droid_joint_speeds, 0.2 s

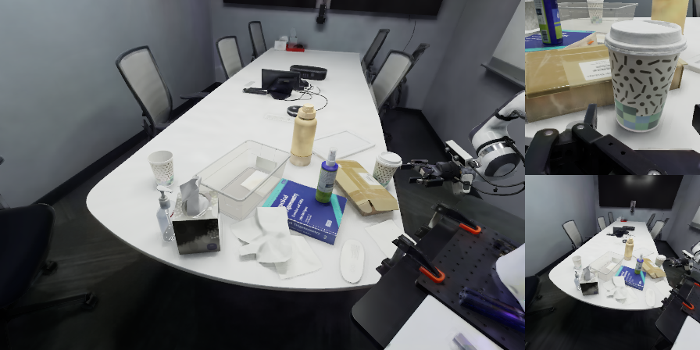R joints -73 76 4 -81 60 93 22, 391 -363 64, 69 70 -17, 71 -71 -3, 88. Camera 131 572 597, 62 -53 -58, -63 -78 4

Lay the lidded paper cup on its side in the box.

[0.01, 0.01, -0.01, 0.02, 0.00, -0.01, 0.01, 0.00]
